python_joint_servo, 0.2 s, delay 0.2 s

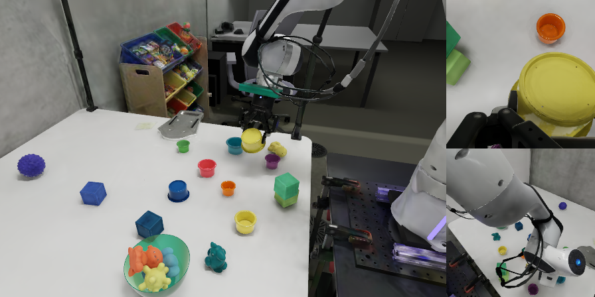R joints -38 32 -1 -120 37 132 38, 453 -260 152, 13 46 -88, 96 -28 0, 72. Camera 349 561 659, 21 -81 -55, -97 -25 0
arm.servo_j([-0.660, 0.550, -0.023, -2.089, 0.646, 2.310, 0.661])
arm.gripper.move(0.072)

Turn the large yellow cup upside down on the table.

arm.servo_j([-0.879, 1.040, 0.089, -1.665, 0.733, 2.008, 0.464])
arm.gripper.move(0.031)
